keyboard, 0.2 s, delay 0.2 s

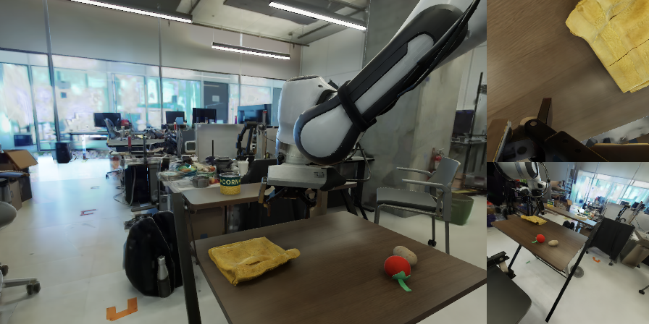R 119 248 604, 0 96 26, -100 -2 9, 90. Camera 355, 0 17 99, 100 -2 0

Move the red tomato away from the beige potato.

> d51 s11 k3 q2
